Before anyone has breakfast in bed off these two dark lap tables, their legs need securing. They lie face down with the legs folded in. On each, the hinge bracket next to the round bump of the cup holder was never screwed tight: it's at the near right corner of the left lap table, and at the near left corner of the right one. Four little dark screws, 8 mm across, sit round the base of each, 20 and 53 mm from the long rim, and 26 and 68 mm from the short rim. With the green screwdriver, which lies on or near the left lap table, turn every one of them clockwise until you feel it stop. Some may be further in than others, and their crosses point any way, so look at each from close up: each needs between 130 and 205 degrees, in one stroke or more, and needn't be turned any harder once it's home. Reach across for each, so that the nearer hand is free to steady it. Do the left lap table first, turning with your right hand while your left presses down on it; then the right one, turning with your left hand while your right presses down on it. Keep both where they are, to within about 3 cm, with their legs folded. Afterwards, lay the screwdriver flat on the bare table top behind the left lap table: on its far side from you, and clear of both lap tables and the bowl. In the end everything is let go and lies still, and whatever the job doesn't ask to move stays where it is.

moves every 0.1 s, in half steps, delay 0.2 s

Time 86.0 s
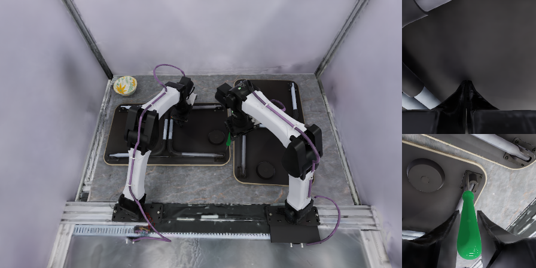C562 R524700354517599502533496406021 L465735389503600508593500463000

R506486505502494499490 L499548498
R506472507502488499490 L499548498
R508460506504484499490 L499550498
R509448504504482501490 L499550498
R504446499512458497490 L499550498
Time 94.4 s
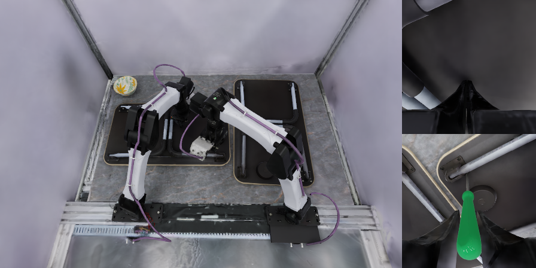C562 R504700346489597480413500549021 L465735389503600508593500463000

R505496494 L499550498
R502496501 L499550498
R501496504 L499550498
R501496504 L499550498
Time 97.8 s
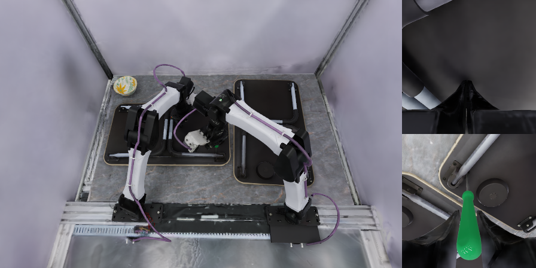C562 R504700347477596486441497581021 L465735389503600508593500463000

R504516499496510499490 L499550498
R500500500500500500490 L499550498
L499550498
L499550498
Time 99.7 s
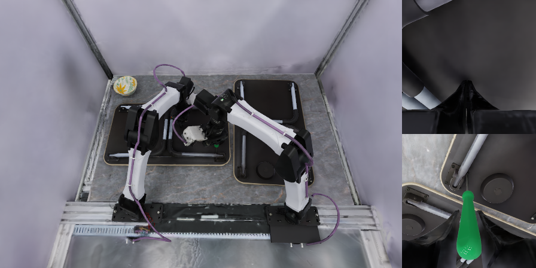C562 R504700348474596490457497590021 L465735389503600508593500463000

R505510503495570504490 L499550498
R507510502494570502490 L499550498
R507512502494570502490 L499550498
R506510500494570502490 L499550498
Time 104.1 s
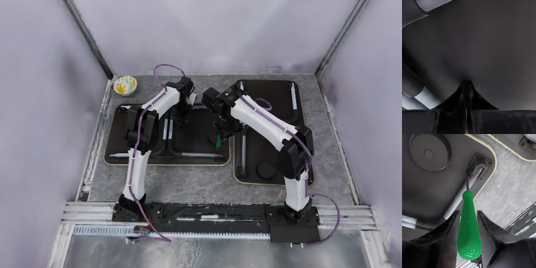C562 R513700353514599509543502410021 L465735389503600508593500463000

R500500500500500500490 L499550498
L499550498
L499550498
L499550498
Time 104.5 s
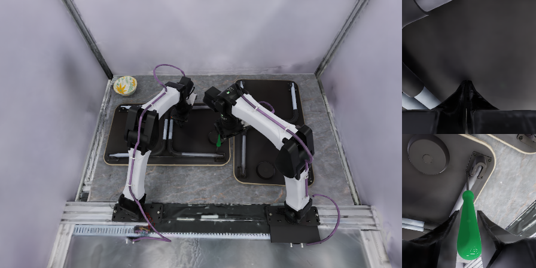C562 R514701353514599506536501407021 L465735389503600508593500463000

R501488504498494501490 L499550498
R502474508496488499490 L499550498
R504462507498486501490 L499550498
R509450504501486504490 L499550498
R519446494514478504490 L499536498
R526442490526470503490 L499522498
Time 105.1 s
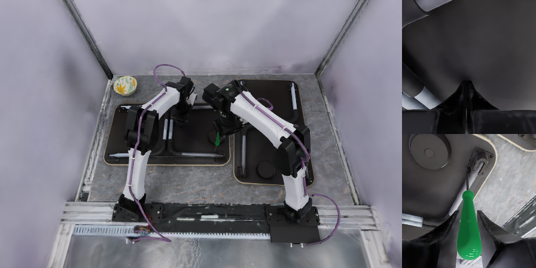C562 R513699354512599505539500408021 L465735389503600508593500463000

R526430488543456506490 L500496500
R524420491560444507490 L500472500
R518430503574436503490 L510448512500492494500
R508446514581434499490 L517428524506484484500
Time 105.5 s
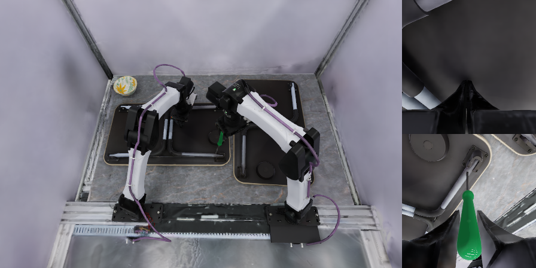C562 R516692350508599512552506415021 L465734389503600508593500463000

R501472531586436496490 L535442540513470467500
R498486542590442493490 L548456551517456451500
R493482554595448491490 L556458565523446437500
R487468562602452491490 L561450582531440426500
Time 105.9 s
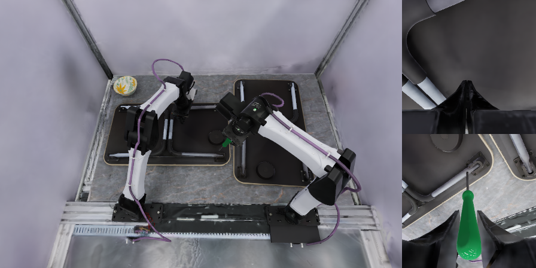C562 R519687345499593536573525437021 L467728391506599510594498466000

R479450571607458489490 L567430593535440419514
R478438575611466488490 L571412602537444414507
R473426585614476485490 L571392600538450408540
R472420589614486485490 L565376594537454404539
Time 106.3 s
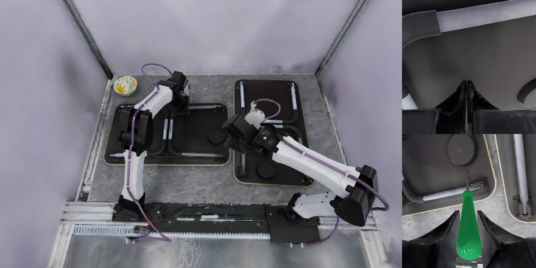C562 R521692345489577563589535472021 L472729395525595519597476492001

R467410601614500485490 L555356580535460398540
R466400606615508487490 L547338570534468396523
R458390621616522489490 L535316548534478394514
R452390629615534487490 L527302530533486392507
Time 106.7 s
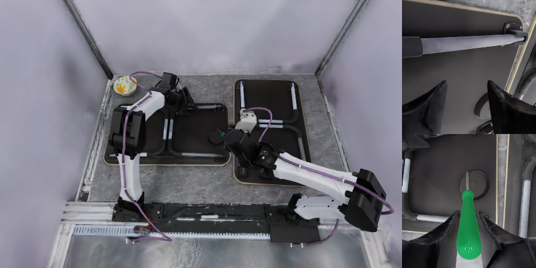C562 R517692354482543588596527506021 L480722404553575539577438515054

R448384642611546486490 L513294496532500395500
R442372652609556489490 L502288470532510397500
R460378626593552498490 L501300452532518409500
R475374599579548508490 L503316441531524422500
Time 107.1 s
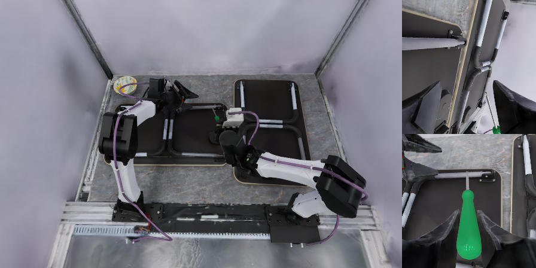C562 R510689365485518597598515512021 L482709406571549551545413520064

R499380569565540516490 L528350459530522445500
R519396536550534521490 L547382476527520463500
R532414511534524523490 L563414496523514479500
R536422502524518524490 L575436507521510486500
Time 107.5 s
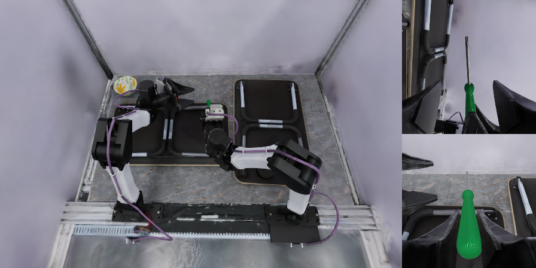C562 R500685379494492600600502506021 L482692400584516551510402515064

R529436500517512524490 L581450520520506490500
R523446502514510521490 L577466534517500493500
R521452502512510519490 L547478534513496496500
R517456501512508519490 L523478529512496497500
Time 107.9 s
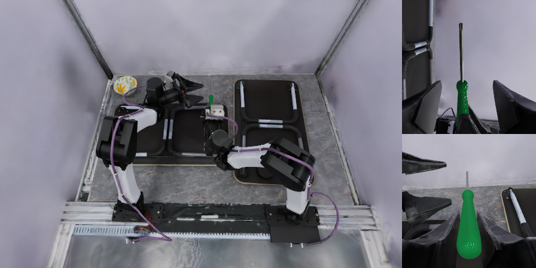C562 R502680380502483598600503499021 L494684399589507545503401510064

R512464499509504516490 L504476522512496497500
R508476498507502510490 L499476519512496497500
R503486497504500505490 L499478517512496497500
R501490498 L499478517512498497500
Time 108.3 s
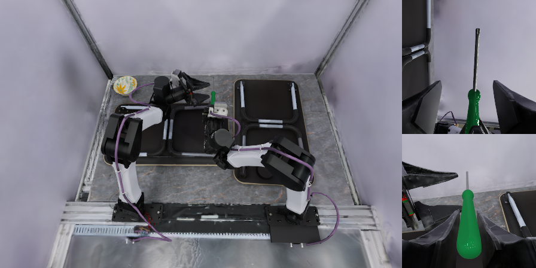C562 R504676381507479598599510495021 L499684400589507545503400509064

R499494498 L500480515510498497500
R499496498 L501484510510500497500
L501492504506500498500
L500496500
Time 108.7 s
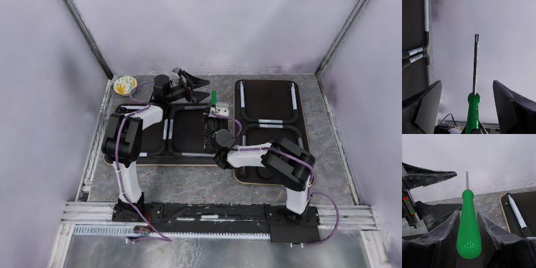C562 R505675381508478597599512495021 L499682402589505546502400507064

hold
R498504501
R498506501
R498506501
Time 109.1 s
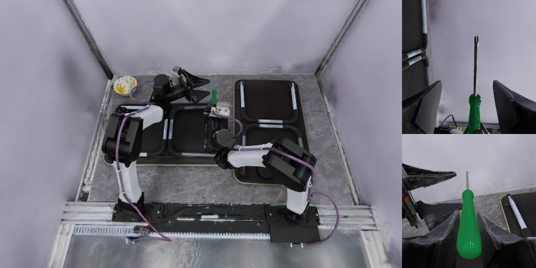C562 R505673380508478597599513495021 L499681402589503546501400505064

R498506501
R498506501
R498504501
R498504501
hold
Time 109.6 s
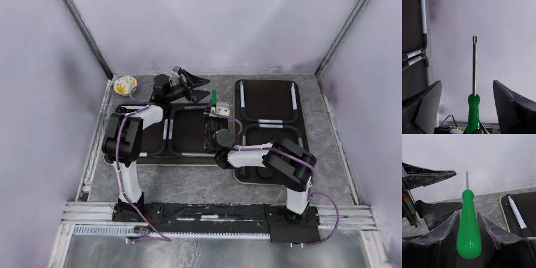C562 R505674380508478597599512495021 L499681402589503546501400504064

hold
hold
L509494508500500500488
L519488515500500500488
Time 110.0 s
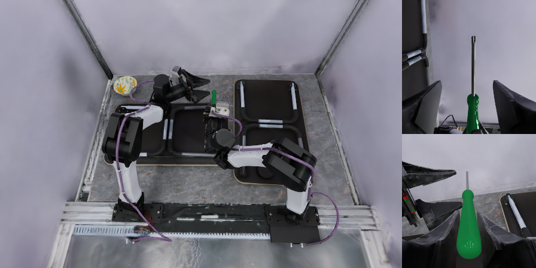C562 R505674380508478597599512495021 L499681402589503546501400504064

L527488521500500500476
L530494523498500501484
L532504516496502501489
L525510507494502502500
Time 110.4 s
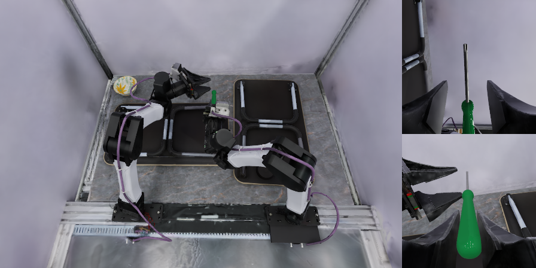C562 R505674380507478597599512495021 L500678405588501547500400502043

L523512506492502502485
L519508507494500502485
L523504508494500502489
L525506507
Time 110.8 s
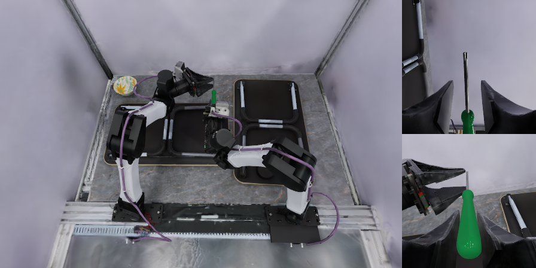C562 R505674380507478597599512495021 L503679407588501547501400502029

L524508505
L518510505
L513508502
L509506502
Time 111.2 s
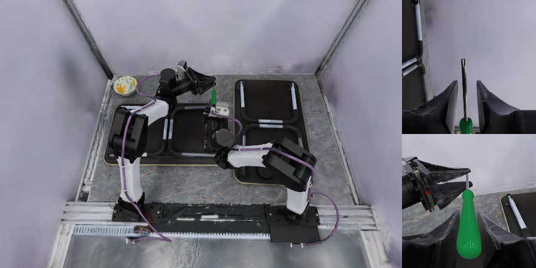C562 R505674381507478597599512495021 L506678408588502547501400502023

L508504500
L508504500496500501478
L508504500496500501478
L508504500498502501486
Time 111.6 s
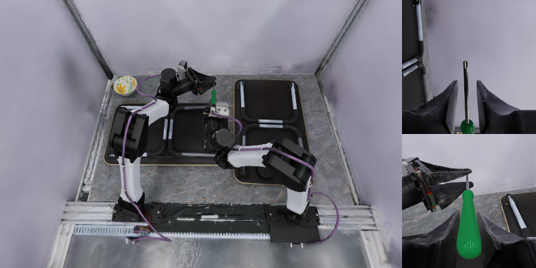C562 R505674381507478597599512495021 L506679408588502547501400503018

L508504498
L506504498
L503504497
L503504497
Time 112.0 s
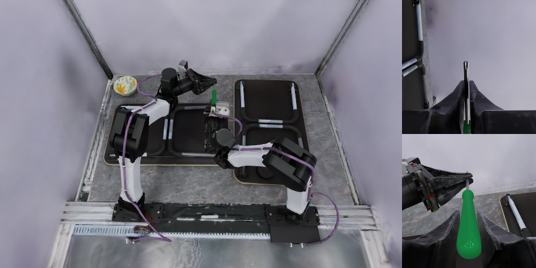C562 R505674381508478597599512495021 L507679409588502547501400503005

L503504497
L503504497
L503504497
L503502497
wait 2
R498498501500500500530
R498500501500500500530
R500500500500500500528
L495496504
L486492508
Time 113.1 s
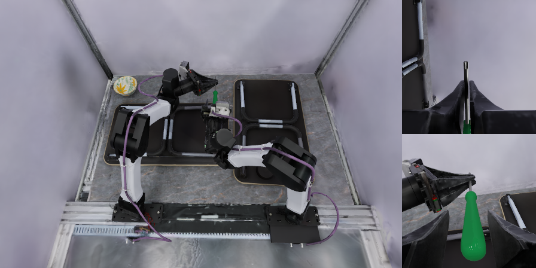C562 R505674381507478597599511495049 L508680408589504546501400505005

L486492508
L491492505
R502502508487496518500 L491492505
R502504514473492535500 L493492504
R501504518460486549500 L492492502
R505504524454484557500 L496492501
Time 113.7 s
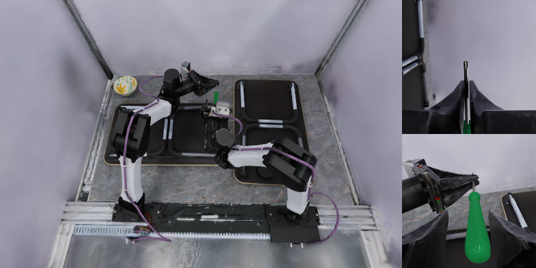C562 R504675381507480598599514496050 L509680408589504546502400505005

R500512527450480558500 L499494498
R493532525448478557500 L501494498
R489544520445472554500 L501494498
R488544516445470556500 L501494498
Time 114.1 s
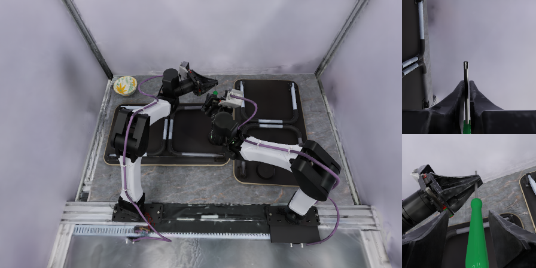C562 R506670384503495600593538499050 L508680408589504546502400505005

R487532512450466558500 L501496498
R486514510455466561500 L501496498
R482502509460462564500
R478490509465460564500
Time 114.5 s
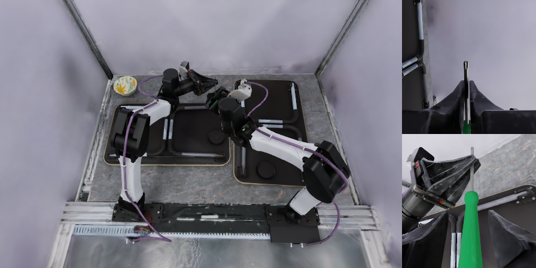C562 R506677388485521597578562499050 L508680408589503546501400504005

R474482510469456565500
R471474508473454566500
R469474509478450567500
R466476512482450566500
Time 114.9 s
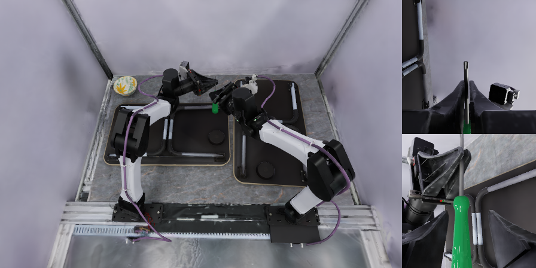C562 R507680391462531587558581496050 L508680408589503546501400504005

R465480514486446567500
R464482513490446565500
R468476511496444566500
R472466510501444566500
